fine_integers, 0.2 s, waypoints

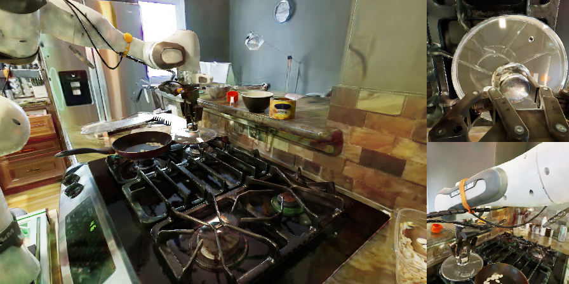R 601 243 107, 1 0 -100, 0 100 0, 44. Camera 177 -539 384, 52 77 -36, 83 -56 -2
60138,24292,10674,21,31359,14,4402

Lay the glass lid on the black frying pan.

57273,23892,17358,194,31410,3,411
